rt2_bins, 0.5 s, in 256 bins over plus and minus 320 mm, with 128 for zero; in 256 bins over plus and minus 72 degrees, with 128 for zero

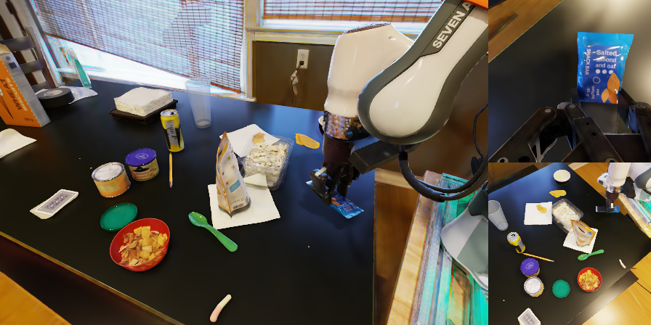R 289 57 77, -5 1 -100, 43 90 -1, 41. Camera 213 501 479, 48 -65 -59, -82 -58 -3

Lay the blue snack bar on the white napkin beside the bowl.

0 161 113 167 129 126 113 249
